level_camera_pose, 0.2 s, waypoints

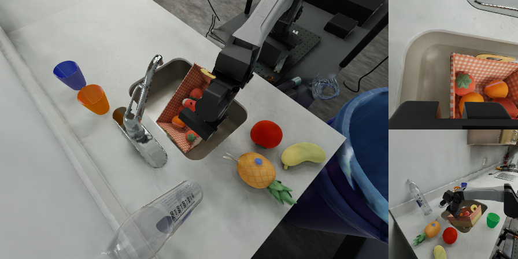R 52 521 282, -29 94 -17, -75 -12 65, 3. Camera 515, 0 89 45, 100 0 0
R513630321471594483425488565003

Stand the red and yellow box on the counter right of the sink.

R517612321463590477427488567000
